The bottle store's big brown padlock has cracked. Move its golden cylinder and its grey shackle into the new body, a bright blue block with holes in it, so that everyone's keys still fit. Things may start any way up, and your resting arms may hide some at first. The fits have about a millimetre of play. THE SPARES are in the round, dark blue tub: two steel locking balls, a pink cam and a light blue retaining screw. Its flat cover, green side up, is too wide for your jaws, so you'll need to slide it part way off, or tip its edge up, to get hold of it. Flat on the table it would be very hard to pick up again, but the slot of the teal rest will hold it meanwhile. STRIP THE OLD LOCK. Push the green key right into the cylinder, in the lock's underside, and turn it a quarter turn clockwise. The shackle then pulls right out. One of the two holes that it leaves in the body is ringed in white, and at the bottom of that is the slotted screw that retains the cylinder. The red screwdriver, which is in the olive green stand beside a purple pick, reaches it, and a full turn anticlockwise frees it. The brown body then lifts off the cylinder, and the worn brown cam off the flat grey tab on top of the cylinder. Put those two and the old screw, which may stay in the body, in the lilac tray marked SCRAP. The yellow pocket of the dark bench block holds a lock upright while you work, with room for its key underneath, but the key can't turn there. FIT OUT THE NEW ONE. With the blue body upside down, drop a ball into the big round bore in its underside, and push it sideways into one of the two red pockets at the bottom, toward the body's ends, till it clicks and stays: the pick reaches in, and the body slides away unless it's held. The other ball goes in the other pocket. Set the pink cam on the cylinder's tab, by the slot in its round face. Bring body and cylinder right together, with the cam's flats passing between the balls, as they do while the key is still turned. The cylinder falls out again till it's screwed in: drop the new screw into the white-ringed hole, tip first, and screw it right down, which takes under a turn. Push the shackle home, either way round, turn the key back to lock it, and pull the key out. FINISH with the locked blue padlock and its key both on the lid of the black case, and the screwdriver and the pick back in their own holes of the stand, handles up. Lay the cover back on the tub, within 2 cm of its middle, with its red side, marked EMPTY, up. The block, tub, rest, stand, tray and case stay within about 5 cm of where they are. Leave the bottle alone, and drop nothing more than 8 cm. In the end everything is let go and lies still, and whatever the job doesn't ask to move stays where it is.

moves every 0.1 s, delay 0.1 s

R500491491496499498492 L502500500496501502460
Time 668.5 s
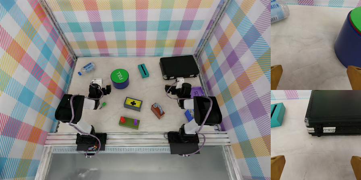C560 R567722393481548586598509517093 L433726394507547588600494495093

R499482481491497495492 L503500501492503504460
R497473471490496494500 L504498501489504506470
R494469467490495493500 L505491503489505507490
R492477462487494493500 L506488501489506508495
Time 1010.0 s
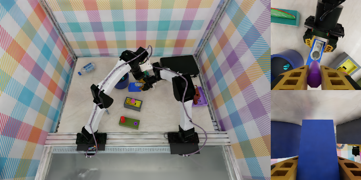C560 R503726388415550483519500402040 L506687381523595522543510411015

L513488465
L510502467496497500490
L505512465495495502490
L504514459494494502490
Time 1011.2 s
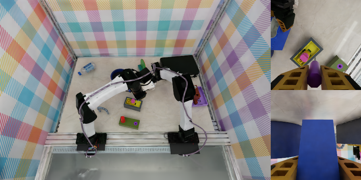C560 R503726388415550483519500402040 L506692345521597514547502412015

L502510473501498497490
L502510474501498495490
L500512473502498494490
L495517465502499495490
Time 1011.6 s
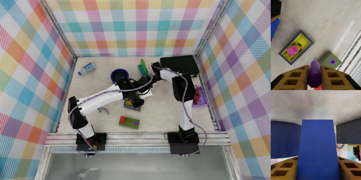C560 R503726388415550483519500402040 L504696335524596514548501412015

L499510473502499495490
L501508475502499492490
L501510476502499491490
L498513473502501491490
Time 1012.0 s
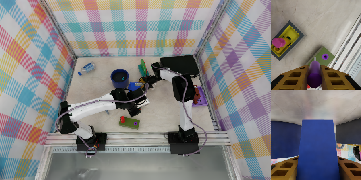C560 R503726388415550483519500402040 L500699324529594515547499412015

L501509476502501491490
L505505485502499492490
L508508493502499495490
L508512498501499497490
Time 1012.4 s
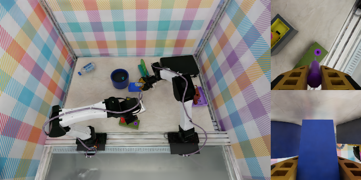C560 R503726388415550483519500402040 L498702317537592515545497411015

L507514499
L507512499
L507509499
L507509499
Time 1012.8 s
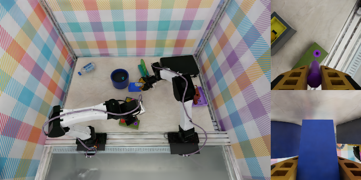C560 R503726388415550483519500402040 L499706317537592515545497411015

L506510498
L506509498
L506506498
L506503498
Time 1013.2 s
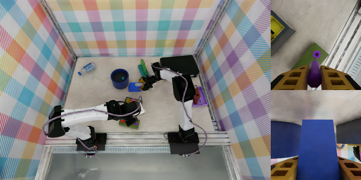C560 R503726388415550483519500402040 L499708317537592515545496411015

L505502499
L504501499
L504502499
L504502498
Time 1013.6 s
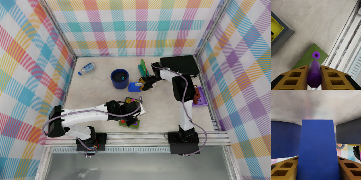C560 R503726388415550483519500402040 L499708317538591516545496411015

L503502499
L502502499
L501503501
L501503500
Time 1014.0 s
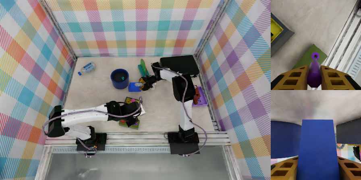C560 R503726388415550483519500402040 L500708317539591516545497411015

L501503500
L500503500
L500503500
L500502500
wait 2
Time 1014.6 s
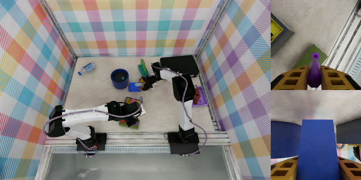C560 R503726388415550483519500402040 L500708317538591516545497411015

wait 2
L500504499
L501508499
L501512499
L501513499
L501514499
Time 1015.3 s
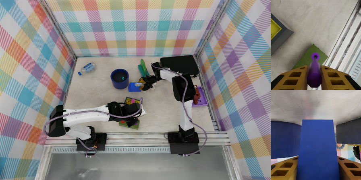C560 R503726388415550483519500402040 L500711316537591516545497411015

L502514500
L501514500
L501512500
L501511500
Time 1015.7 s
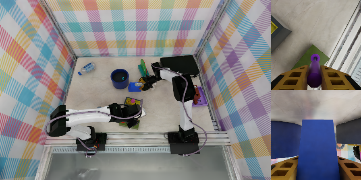C560 R503726388415550483519500402040 L500715316537591516545497411015

L501510500
L500510500
L501510500
L500508500
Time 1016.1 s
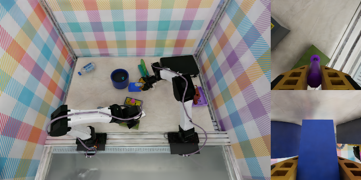C560 R503726388415550483519500402040 L500718316538591516545497411015

L500505500
L500502500
hold
hold
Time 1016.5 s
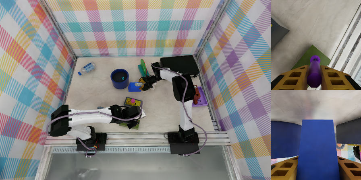C560 R503726388415550483519501402040 L500719316538591516545497411015

hold
hold
hold
hold
hold
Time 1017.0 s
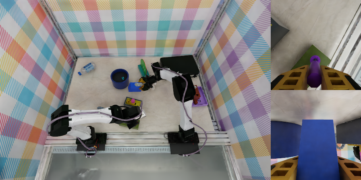C560 R503726388415550483519501402040 L500719316538591516545497411015

hold
L500500500501500500514
L500500500501500500514
L500500500501500500512
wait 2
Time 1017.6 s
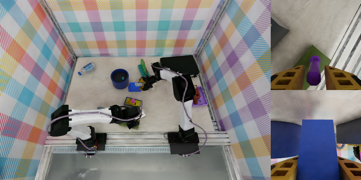C560 R503726388415550483519501402040 L500720316538591516545497411027

hold
R500495500506497498490 L500486500
R500490500513495497490 L500472500
R500485500519493495490 L501458504498498498500
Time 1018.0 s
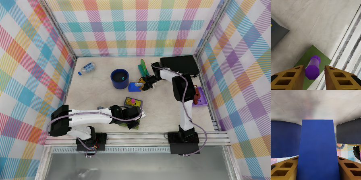C560 R503725388415550484521504402040 L500719316537591517545498411027

R501482499523492494490 L502447510497496495500
R501484498519493494490 L499458508497496496500
R502486497519493493490 L494465516494492493500
R503489497520493492490 L494469522490490491500
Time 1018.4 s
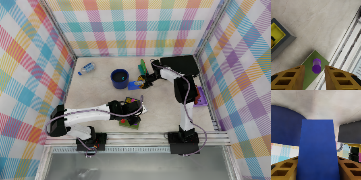C560 R502719389417555489527522406040 L502707320540590519549496413027

R503493497516494493490 L496472519491491491500
R504491496519493492490 L500466520490491486500
R505490496521492491490 L501464520489491484500
R506489496524491489490 L499461527487489480500
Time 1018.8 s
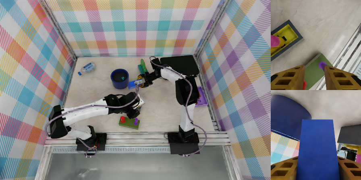C560 R502714390420560494534537414040 L500703330544588517560485421027

R506489495525490489490 L499457530487488478500
R507490495525490488490 L499457526487489477500
R508493495525490487490 L501455525488490475500
R509495496525491486490 L501453524489491474500
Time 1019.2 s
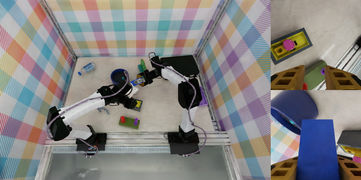C560 R501707390424565501545554429040 L496697342554583516570467437027

R510496496526491486490 L500451525489491473500
R511496497526491486490 L499449525490491473500
R511495499526491485490 L498448525491491472500
R510493502527491485490 L496449524491491473500
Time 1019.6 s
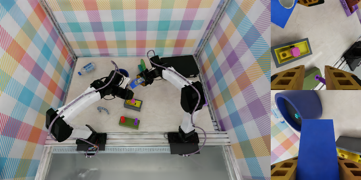C560 R502702388429570509556564447040 L492689353566573517571447454027

R510493502528491485490 L495450524490491473500
R511493502528492484490 L493448524491492473500
R511493503529492484490 L493449525491492474500
R511492506529492484490 L491452526490492475500
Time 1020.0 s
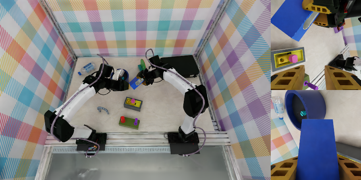C560 R503697386435574518567567469040 L487679362576561522564429472027

R510490508530492484490 L491455527490491475500
R510489511531493484490 L489457528489491476500
R510488512532493485490 L488458529489491476500
R510486513533494485490 L502466525493495480500
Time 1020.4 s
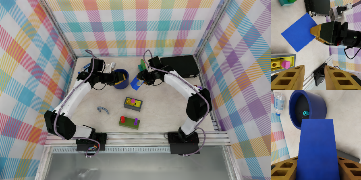C560 R504694384441576527577563491040 L480672373583549528553416491027

R509484515533494485490 L515476519497498485500
R508482516534494484490 L518481510500502489500
R508481517534495484490 L514482504502504492500
R509481517534496484490 L508483502502504494500
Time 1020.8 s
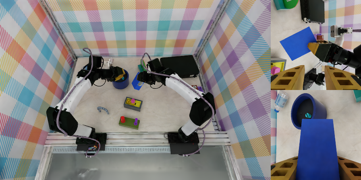C560 R505690383446575538583554513040 L482669378585543531546411498027

R510481517534496484490 L506484500503504494500
R509479518535497484490 L506485500503504495500
R509478519535498484490 L506485499503504495500
R508476519535498484490 L505487499503504496500
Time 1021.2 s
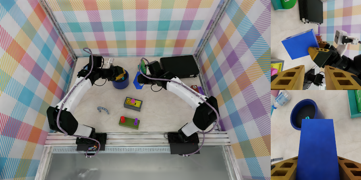C560 R505687382451572549587537532040 L483668378586541530544410498027

R508475519536499484490 L503489499503503497500
R509474519536500484490 L502493500502502498500
R509473519536501484490 L500497500
R509472519536502484490
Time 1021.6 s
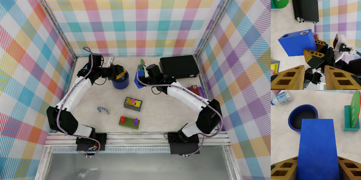C560 R505685380456567560587516547040 L484665378588538529541409495027

R508470518536503484490
R508470517536503484490
R509469516536504485490
R509469515536505485490
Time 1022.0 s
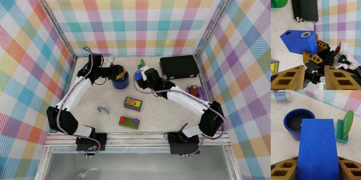C560 R504684379460559570583490555040 L484665378588538528541409495027

R509468514536506485490
R509468513536507486490
R509467512536508487490
R509467510536509487490
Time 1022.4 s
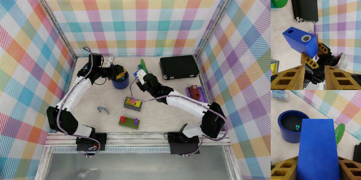C560 R503684378464548580575464555040 L484665378588538528541409495027

R509467508536510488490
R508466506536510488490
R509467505536511489490
R508468504535511489490
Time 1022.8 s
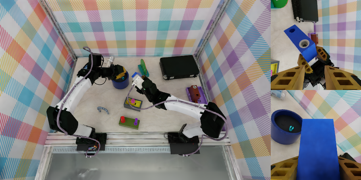C560 R500683376466532588564439547040 L484665378588538528541409494027

R507471503534512490490
R505475503533512490490
R503478502532512490490
R504477503529511492490
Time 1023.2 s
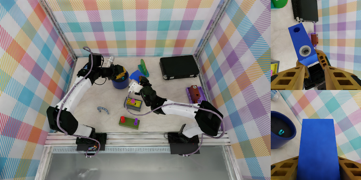C560 R497682375467513594551419529040 L484665378588538528541409494027

R506473503527511495490
R508472503524511498490
R511476502519510501490
R511481502516510502490
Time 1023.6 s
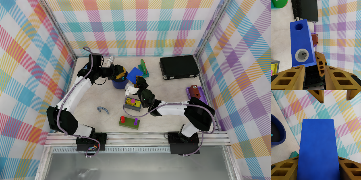C560 R493678375467497594542410512040 L484665378588538528541409494028

R510484502514509502490
R508486502514509501490
R510488501512509502490
R511487501509508504490
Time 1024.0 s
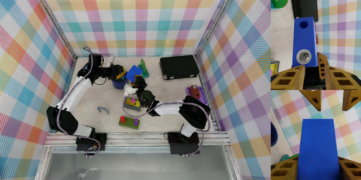C560 R492677376468490594537407503040 L484665378588538528541409494028

R513487500507508506490
R513488500505507507490
R513490500505507507490
R512491500504507507490
